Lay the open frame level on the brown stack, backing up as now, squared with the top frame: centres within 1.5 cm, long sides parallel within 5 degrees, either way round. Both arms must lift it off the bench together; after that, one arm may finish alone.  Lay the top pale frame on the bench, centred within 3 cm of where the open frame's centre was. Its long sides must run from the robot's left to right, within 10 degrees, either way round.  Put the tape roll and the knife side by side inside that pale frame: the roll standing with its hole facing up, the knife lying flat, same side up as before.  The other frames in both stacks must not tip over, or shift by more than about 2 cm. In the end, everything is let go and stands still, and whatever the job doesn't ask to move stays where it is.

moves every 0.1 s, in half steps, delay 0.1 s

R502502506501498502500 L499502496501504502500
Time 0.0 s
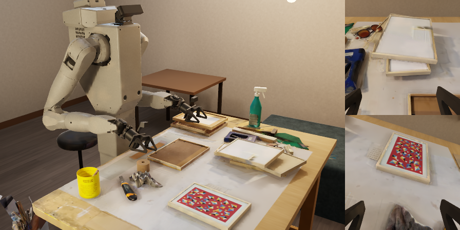C521 R473691634576536446453474416089e336680715 L544690733577534447443501418089e410682820

R501502512499496503500 L498508494504508502500
R502504528498488508495 L496510483508516504494
R504508541498482511495 L493514476512524506494
R503510554497478514492 L493514468515532507492
R502512562498474518495 L495516465516534509495
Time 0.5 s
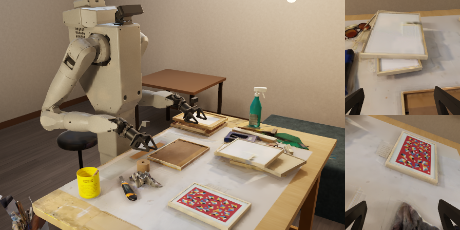C521 R475693640579540453462472412083e334679711 L542691729568539439432503427082e417682824

R502514569498470518492 L497518463517536507492
R504510565497472517495 L496516462517536507494
R503512564498472518492 L494518460517536507491
R506512569498470518495 L496520459516534509494
R506508561495472518492 L496520459516536509492
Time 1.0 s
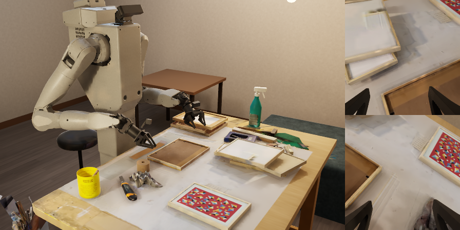C521 R476697658581553474490469405070e327675700 L538695717543553427412505453069e439683833

R508506560494472516495 L500520461516534506495
R508506565497470517492 L502518464516534506492
R508508565497470517495 L502518464517534507494
R509508562496472515492e521502449 L504518468516534506491
R510510564496472515495e528506456 L508516470516534506495
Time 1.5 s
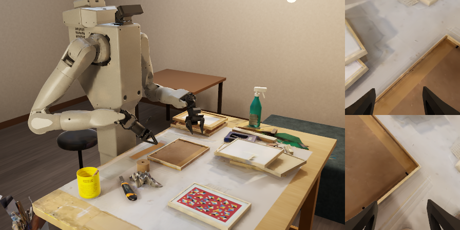C521 R477701677576565495520469407057e328674685 L533701706513565425401502484055e465680835

R510512564496472515492 L510516472516534506492e616466488
R512514563496472515494 L510516472516534506495e613464480
R510516549494474516492 L511516473516536506494
R512518545496474515500 L512518472517536507500e604464460
R513520547496472515500e553512464 L511518470517538507500e600464451
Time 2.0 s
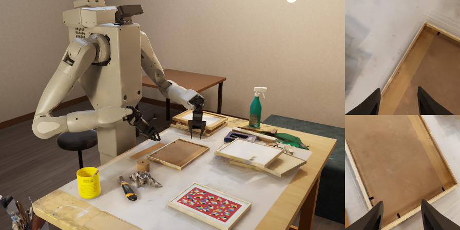C521 R479705696565575513548473416043e337675673 L531706699487574434401494514044e488673831

R512520545496472515500e556514471 L511518470517540507500e594464442
R512522545496474515500 L511518470517542507500e590464433
R514520549497474514500 L512518472519542506500e585464427
R516518533496478512500 L513518474519542506500e576468423
R514518524497482509500e547514497 L512516472517540507500e566470420
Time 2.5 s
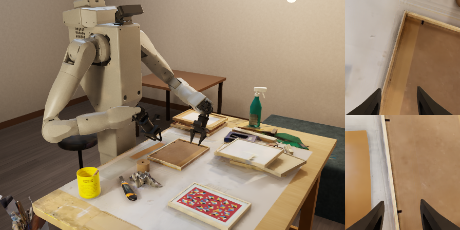C521 R479712710547584527571482432042e350678665 L529712694464580451410485540043e505667820

R514514520497486507500e534516513 L513514474513532505500e551478426
R509514528499488506500 L507508471509526506500e535484435
R503510525501492504500 L506502477505514504500
R509502506498496501500 L505502487501506502500
R508500497e502508520 L502502496
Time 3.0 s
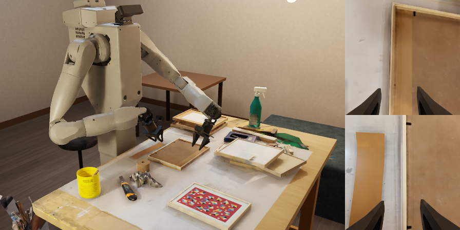C521 R480716716538587531580487441042e357680665 L530715689453582467421477557043e515663807

R505500497e498508521 L498506501
R499500506 L496504501
R494502509 L496502501
L496502501
hold
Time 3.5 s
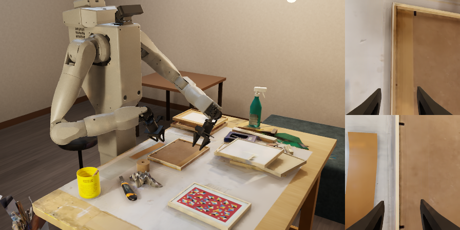C521 R482715715539587530579485441042e358681667 L531715689452582468422477558043e515663807

hold
hold
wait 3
R500506500 L502506499
R500512500 L502512499
R498512501 L501514497
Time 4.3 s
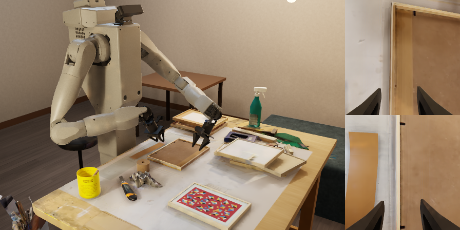C521 R481716715539587530579485441042e358681667 L530716689452582468422476558043e515663806

R498514501e489510537 L499514496
R500514500e487512545 L498514497
R499514506 L499512498
R497512509 L501514497
R500512500 L502516496502500499500
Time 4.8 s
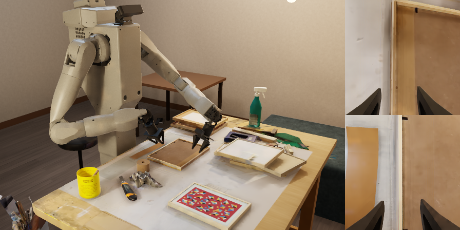C521 R481719715538587530579485441042e355683673 L530719689451581468422476558043e514664805

R502512499e493508536 L501514497
R500512500e492510545 L499512496
R498514508 L501512494
R495512511 L504510495
R500512500 L502512496
